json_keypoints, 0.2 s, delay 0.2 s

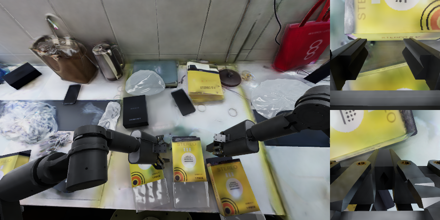R 414 -271 87, 1 31 -95, 97 -24 -6, 0. L 391 -85 84, 8 -43 -90, -100 -5 -6, 48. Camera 288 -99 635, 49 4 -87, 4 -100 -3
{"right": {"points": [412.1, -307.6, 201.5, 404.1, -268.2, 88.0, 423.5, -273.0, 86.7]}, "left": {"points": [380.9, -33.5, 192.0, 356.9, -87.1, 82.0, 424.3, -83.5, 86.3]}}

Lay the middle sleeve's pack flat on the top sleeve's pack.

{"right": {"points": [399.9, -316.1, 185.0, 399.4, -272.2, 72.9, 418.9, -276.8, 72.7]}, "left": {"points": [380.6, -41.1, 184.0, 356.7, -90.9, 72.2, 424.6, -86.8, 76.6]}}
